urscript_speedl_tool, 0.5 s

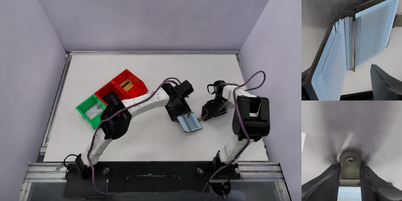R 297 933 447, -2 100 -1, 36 0 -93, 20. L 162 875 415, 31 94 12, 88 -33 35, 50. Camera 948, 0 86 51, 100 0 0

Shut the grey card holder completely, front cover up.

speedl(in_tool([0.000, 0.000, 0.001, 0.00, 0.00, 0.00]), a=5) # right
rq_move(233) # right
speedl(in_tool([0.005, 0.050, 0.007, -0.24, 0.01, -0.01]), a=5) # left
rq_move(90) # left
